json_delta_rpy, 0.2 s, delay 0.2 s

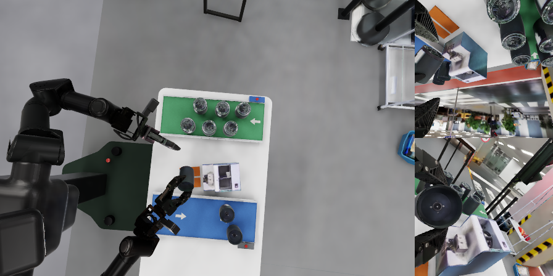R 466 151 198, 58 75 -33, 39 -61 -69, 69. L 415 277 247, 81 -34 -48, 45 -16 88, 94. Camera 542 259 1283, -2 8 -100, 99 11 -1

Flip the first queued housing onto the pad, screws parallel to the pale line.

{"right": {"position": {"x": 0.6, "y": -0.6, "z": -16.2}, "rotation": {"roll": -7.8, "pitch": 0.1, "yaw": -2.9}, "grip": 0.30}, "left": {"position": {"x": -2.4, "y": 9.6, "z": -6.3}, "rotation": {"roll": 6.8, "pitch": -0.2, "yaw": -1.8}}}
